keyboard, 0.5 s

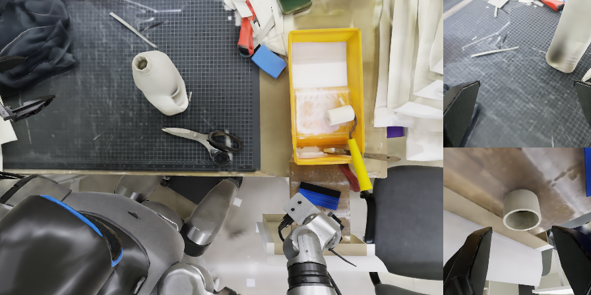R 199 658 -191, 31 90 -30, 69 0 72, 49. L -355 492 122, 62 61 49, 63 -2 -78, 82. Camera 698, -5 100 0, 100 5 0

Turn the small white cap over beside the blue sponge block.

R> d2 f13 s2 x3
